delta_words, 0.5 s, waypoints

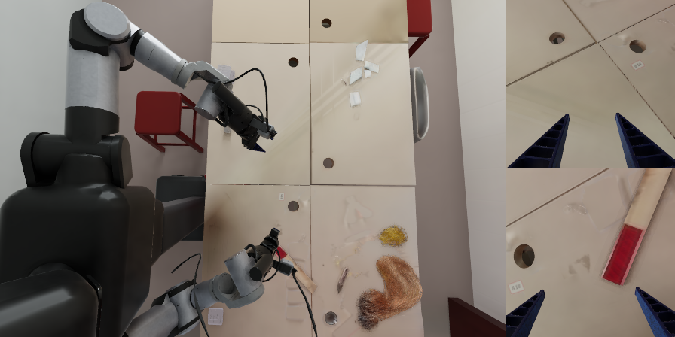R 82 807 -242, 44 90 1, -38 20 -90, 103. L 55 731 154, 62 68 -38, -52 0 -86, 55. Camera 914, 0 100 8, 100 0 0

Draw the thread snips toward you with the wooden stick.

R left 10 down 28 near 5 tipnear 9 cw 16 tipleft 3 L right 0 tipaway 0 open 1
